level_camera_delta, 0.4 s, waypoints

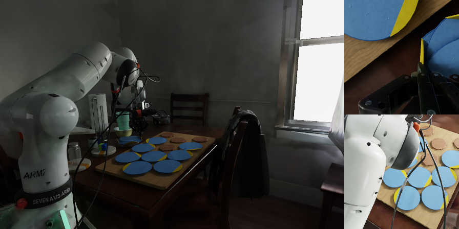R -216 401 1255, 1 100 -1, -92 1 -38, 2. Camera 437, -1 21 98, 100 4 0

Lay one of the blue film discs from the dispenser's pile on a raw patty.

R500497465500557501498
